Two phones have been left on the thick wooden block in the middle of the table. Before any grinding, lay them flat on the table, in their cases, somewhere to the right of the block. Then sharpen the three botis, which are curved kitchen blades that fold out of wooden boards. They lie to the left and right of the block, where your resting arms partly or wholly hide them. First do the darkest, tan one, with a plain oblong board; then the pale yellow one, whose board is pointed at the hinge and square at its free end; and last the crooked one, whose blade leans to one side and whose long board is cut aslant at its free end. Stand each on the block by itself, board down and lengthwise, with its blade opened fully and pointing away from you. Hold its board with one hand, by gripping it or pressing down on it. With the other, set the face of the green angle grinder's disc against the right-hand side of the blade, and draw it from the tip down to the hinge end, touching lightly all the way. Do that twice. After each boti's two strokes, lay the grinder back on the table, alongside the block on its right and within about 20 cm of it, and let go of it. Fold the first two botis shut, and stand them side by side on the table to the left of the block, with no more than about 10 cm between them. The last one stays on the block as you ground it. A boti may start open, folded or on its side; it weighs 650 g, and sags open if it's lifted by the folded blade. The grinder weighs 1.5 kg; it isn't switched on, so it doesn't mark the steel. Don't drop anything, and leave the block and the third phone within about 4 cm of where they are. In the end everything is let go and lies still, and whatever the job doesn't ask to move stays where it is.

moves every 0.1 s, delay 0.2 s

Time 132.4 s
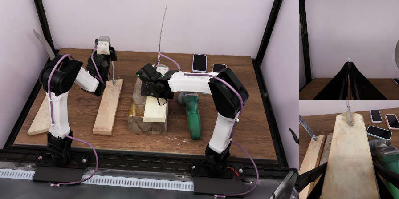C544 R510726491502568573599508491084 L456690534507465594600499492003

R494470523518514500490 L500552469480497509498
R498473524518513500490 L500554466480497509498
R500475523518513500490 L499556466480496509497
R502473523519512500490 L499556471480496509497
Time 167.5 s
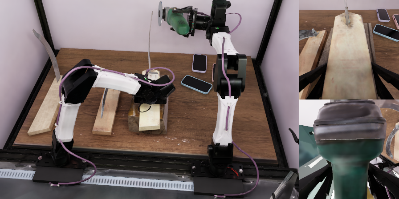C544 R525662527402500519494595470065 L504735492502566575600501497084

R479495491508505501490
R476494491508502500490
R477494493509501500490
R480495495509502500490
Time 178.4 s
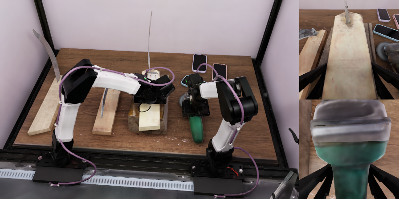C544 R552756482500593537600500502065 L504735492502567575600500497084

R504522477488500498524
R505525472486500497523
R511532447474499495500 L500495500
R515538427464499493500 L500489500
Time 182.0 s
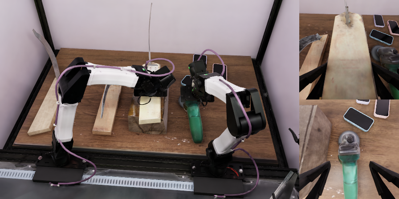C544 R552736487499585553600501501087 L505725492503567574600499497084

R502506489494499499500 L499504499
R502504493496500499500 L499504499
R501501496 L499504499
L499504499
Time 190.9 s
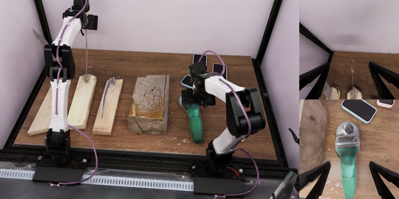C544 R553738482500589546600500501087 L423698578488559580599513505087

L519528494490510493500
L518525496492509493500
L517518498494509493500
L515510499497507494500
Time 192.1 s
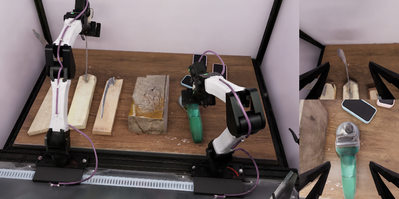C544 R553738482500589546600500501087 L428708575499569572600506495087

L499493501
L498494500
L498495500
L499495499
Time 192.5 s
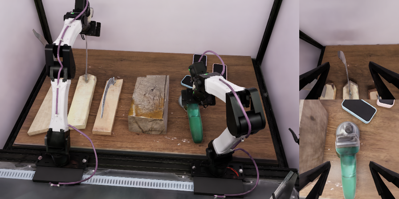C544 R553738482500589546600500501087 L428707576499568573600506495087

L499496499
L499496499
L497498501500499500460
L495500504500499500460
L491505509500498500461
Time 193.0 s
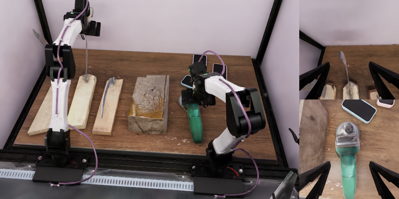C544 R553738482500589546600500501087 L428707576499568574600506495081

L488509515500497500486
L490518519499497500492
L494529520497498500500
L498533515495499501500
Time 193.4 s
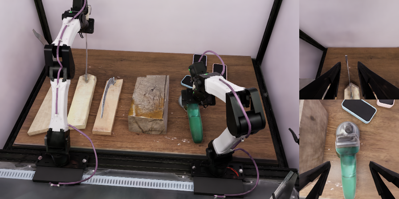C544 R553738482500589546600500501087 L425704578498565576600506497036

L500527511496499501500
L500518506497499501500
L500511503
L500509502498499500464
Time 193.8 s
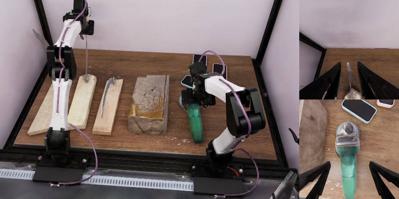C544 R553738482500589546600500501087 L424710583498566575600506498036

L500509502498499500464
L500510502497499500479
L502511502
L502511502
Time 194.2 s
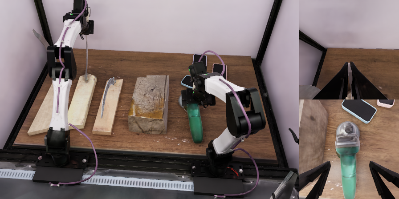C544 R553738482500589546600500501087 L423710583496566575600506499004

L501510501
L501509493501501500497
L501509485503501501497
L501506472508501501497
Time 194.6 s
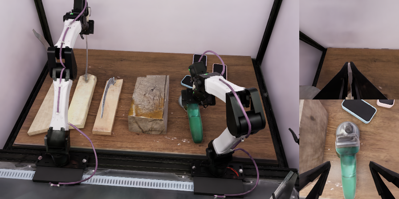C544 R553738482500589546600500501087 L423710584496566575600506499004

L501502462510501501497
L501505453511501501497
L501510448510501501497
L500518445509501502497
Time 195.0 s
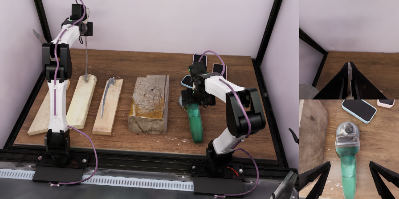C544 R553738482500589546600500501087 L423705578497553585600505500004

L501525444508501503497
L501529443507501503497
L501533444507501503497
L501537445507501503497
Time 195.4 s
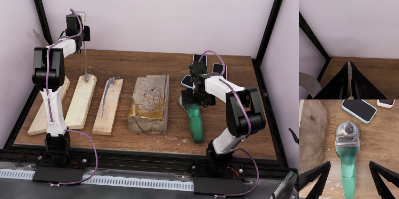C544 R553738482500589546600500501087 L423697565497529596600504501004

L501539446507501503497
L501541447507501503497
L501543448507501504497
L501546449506501504497
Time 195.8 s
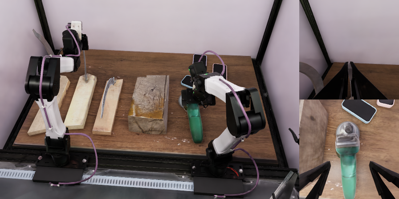C544 R553738482500589546600500501087 L423693550498503600600504502004

L501547450505501504497
L501551450500500503497
L501553451495500503497
L501552464490499503497
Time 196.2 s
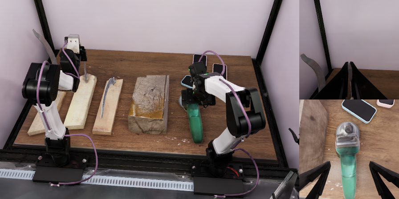C544 R553738482500589546600500501087 L422693534498480598600503502004

L500555466485499503497
L500557465481499503497
L500556469480499503497
L499556472479499503497
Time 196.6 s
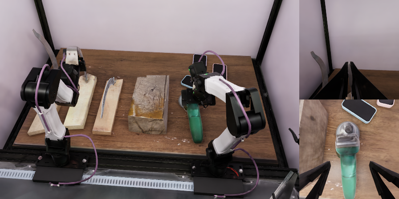C544 R553738482500589546600500501087 L423696522498473596600503503004

L499555476480499503497
L500534481489499502497
L501512486497499501497
L501508493498499502533
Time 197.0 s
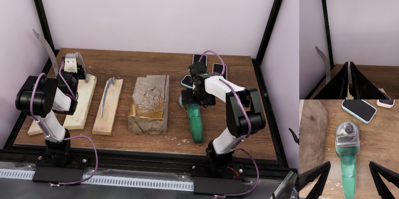C544 R553738482500589546600500501087 L422700514498477597600502502004

L501510494497500502533
L501510494497500502527
L501509495497500501500
L501507495
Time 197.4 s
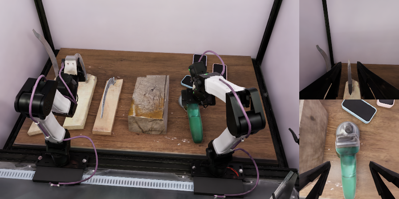C544 R553738482500589546600500501087 L422701513498478597600502503034

L501507495
L501505495
L501501490496500501500
L500499485493500500500
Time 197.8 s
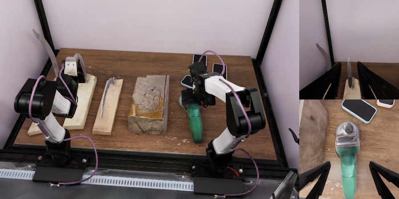C544 R553738482500589546600500501087 L422703512498480598600503503035

L499494478485499500500
L498496476477499500500
L499499490468499500500
L499500505462498500500
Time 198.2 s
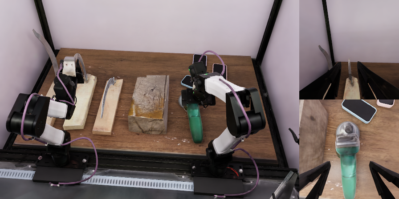C544 R553738482500589546600500501087 L423698506498481598600503502035

L501505516456498500500
L501508515456498500500
L500507513457498499500
L499503511460498499500
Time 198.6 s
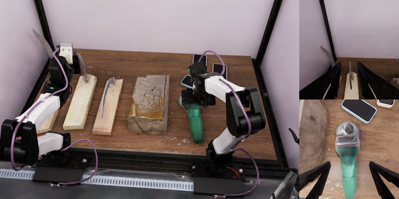C544 R553738482500589546600500501087 L423686505498503600600503502035

L498505515463498498500
L497509518465498498500
L496520525468498497500
L496527529471499497500
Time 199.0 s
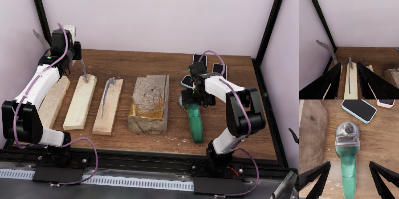C544 R553738482500589546600500501087 L424683512496537593600506502035

L497525521478499496500
L498520521484499496500
L498517525488499495500
L498517533489499495500
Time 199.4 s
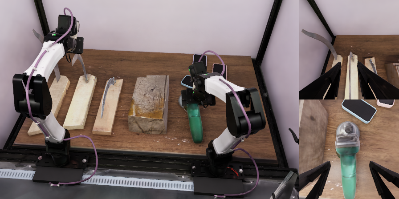C544 R553738482500589546600500501087 L423692522494563578600508502035

L497515529491498496500
L498513525492498496500
L499508520494498496500
L498503521496498496500
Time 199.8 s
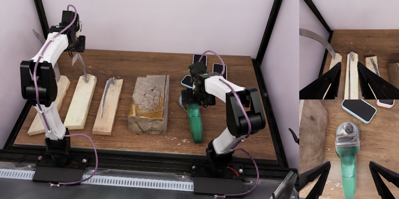C544 R553738482500589546600500501087 L423699530494572569600507501035

L497505520496498496500
L496506516496498496500
L497503513497498496500
L497501512498498496500
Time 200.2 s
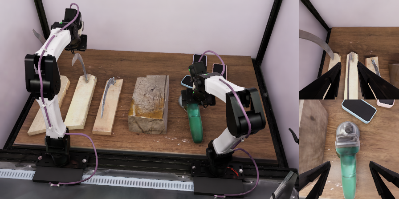C544 R553738482500589546600500501087 L423703535494576565600507501035

L497499512499498497500
L497500512499498497500
L496501512499498497500
L496500510499498497500
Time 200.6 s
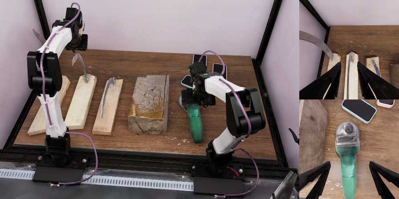C544 R553738482500589546600500501087 L423705537494578562600507500035

L496498508500498497500
L496496506500498496500
L497495506501498496500
L497495506501498497500
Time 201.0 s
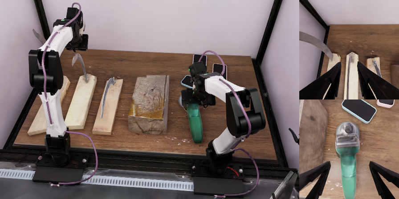C544 R553738482500589546600500501087 L423706539494579560600507500035

L497496506501498497500
L497497505501498497500
L498498503
hold
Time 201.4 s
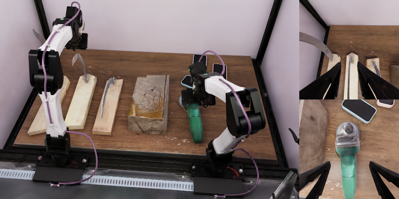C544 R553738482500589546600500501087 L422705540495579561600506501035

hold
hold
hold
hold
